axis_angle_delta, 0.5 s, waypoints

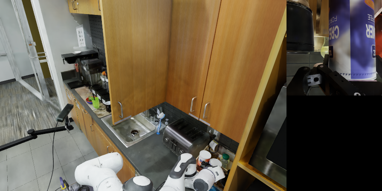R 643 -324 168, 88 21 -42, -22 97 1, 76. Camera -208 -630 1096, 55 69 -46, 78 -62 0

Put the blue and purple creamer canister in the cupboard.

position: -0.2 -0.8 10.7; rotation: 0.10 -0.99 0.03 2.4; gripper: 3.6
